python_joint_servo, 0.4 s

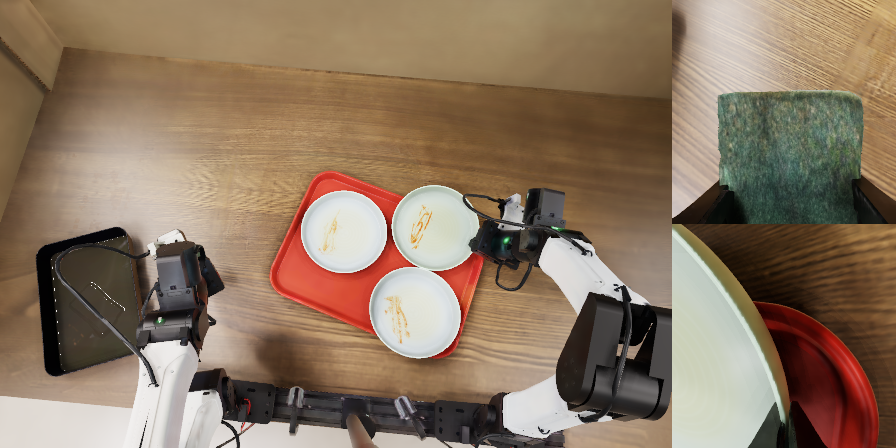R joints -7 105 55 -27 -21 12, 349 -226 29, 25 34 -90, -23 -89 -40, 3. L joints 12 54 23 -26 -12 -18, 226 331 93, 50 31 -81, 55 -84 2, 45. Camera 74 51 924, 31 2 -95, 9 -100 1
right.servo_j([-0.119, 1.830, 0.958, -0.476, -0.373, 0.215])
right.gripper.move(0.003)
left.servo_j([0.208, 0.935, 0.409, -0.459, -0.207, -0.309])
left.gripper.move(0.045)

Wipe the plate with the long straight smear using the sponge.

right.gripper.move(0.000)
left.servo_j([-0.155, 1.003, 0.433, -0.440, -0.377, -0.540])
left.gripper.move(0.034)
